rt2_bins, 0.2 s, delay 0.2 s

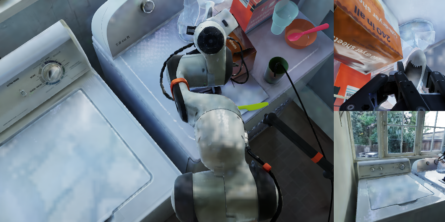R 636 -582 180, 38 -46 -80, 78 63 1, 25. Camera 216 -5 1295, 25 -24 -94, -68 -73 0

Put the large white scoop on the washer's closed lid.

0 128 128 128 129 129 128 255
